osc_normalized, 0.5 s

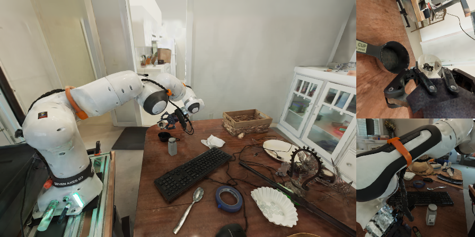R 405 410 96, -89 15 -43, -35 38 86, 49. Camera 238 -499 609, 28 85 -45, 95 -32 -1

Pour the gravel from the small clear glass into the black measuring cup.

[0.002, 0.000, 0.003, 0.000, 0.000, 0.000, 0.79]
